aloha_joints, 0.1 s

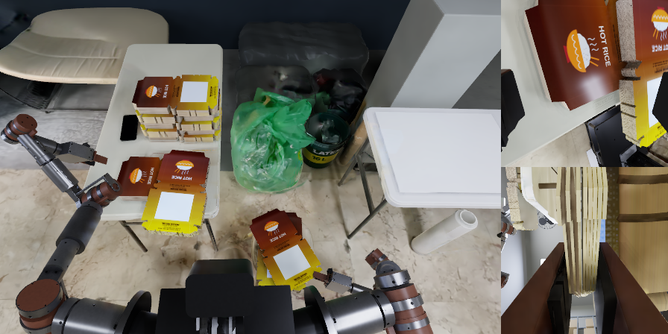R joints -79 65 -26 -16 57 -96 101, 224 -379 -232, 36 93 -4, -2 -4 -100, 10. L joints -155 -78 50 -76 -9 135 22, 574 524 208, 20 -54 -81, -25 -83 50, 72. Camera -89 -33 1169, 55 -4 -84, -3 -100 2
[-2.703, -1.357, 0.873, -1.322, -0.155, 2.357, 0.388, 1.00, -1.374, 1.128, -0.449, -0.275, 0.998, -1.672, 1.758, 0.15]

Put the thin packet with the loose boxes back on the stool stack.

[-2.701, -1.362, 0.875, -1.323, -0.152, 2.359, 0.386, 1.00, -1.381, 1.136, -0.446, -0.277, 1.008, -1.630, 1.750, 0.00]
